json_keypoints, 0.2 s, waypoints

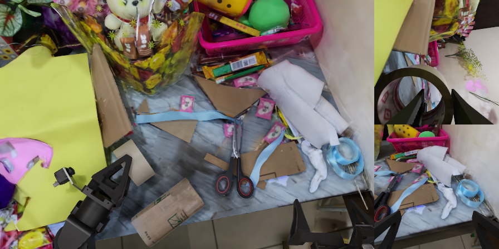R 458 -226 93, 93 -2 -37, -1 -100 1, 99. L 544 155 76, 86 -51 3, -9 -8 99, 37. Camera 420 27 642, 34 1 -94, 1 -100 -1
{"right": {"points": [346.7, -224.6, 136.7, 459.1, -166.8, 92.3, 457.6, -286.0, 93.3]}, "left": {"points": [441.4, 216.3, 72.1, 541.6, 152.2, 104.4, 546.7, 156.9, 48.1]}}

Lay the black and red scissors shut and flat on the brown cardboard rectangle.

{"right": {"points": [397.1, -188.3, 126.6, 508.2, -135.8, 80.8, 507.8, -241.3, 80.5]}, "left": {"points": [440.2, 217.4, 77.2, 539.6, 153.1, 113.8, 546.3, 158.4, 52.5]}}
